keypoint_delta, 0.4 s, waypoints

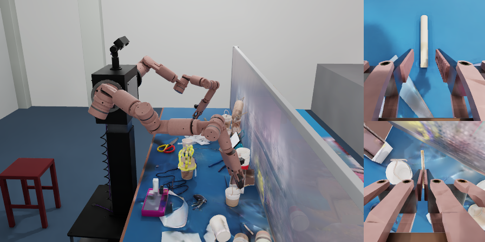R 247 730 1208, 34 93 14, 44 -3 -90, 3. L 86 806 2224, -43 87 25, 49 0 87, 36. Camera 870, 0 34 94, 100 0 0

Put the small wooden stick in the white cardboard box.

R524470607493499510501496527 L499501500503499504498499496
